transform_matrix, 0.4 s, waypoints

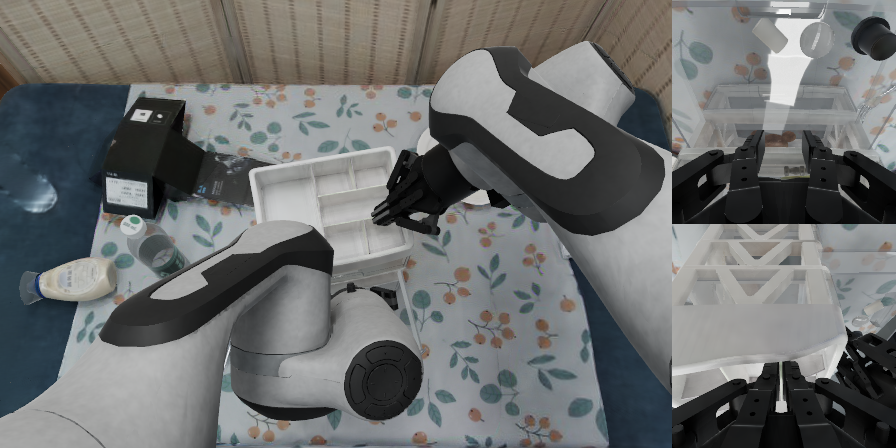R 512 -83 230, -10 60 -79, -99 -17 -1, 3. L 416 -23 143, 46 9 -89, -18 98 0, 34. Camera 226 -13 864, 39 0 -92, -2 -100 -1
right matrix: 0.137 -0.986 -0.098 0.512 -0.781 -0.168 0.602 -0.083 -0.609 -0.007 -0.793 0.230; gripper: 0.003
left matrix: -0.871 -0.183 0.455 0.416 -0.160 0.983 0.089 -0.023 -0.464 0.004 -0.886 0.143; gripper: 0.034

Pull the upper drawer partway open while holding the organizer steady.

right matrix: 0.136 -0.985 -0.109 0.512 -0.785 -0.174 0.594 -0.084 -0.604 0.005 -0.797 0.224; gripper: 0.000
left matrix: -0.880 -0.175 0.442 0.437 -0.155 0.985 0.082 -0.021 -0.449 0.004 -0.893 0.137
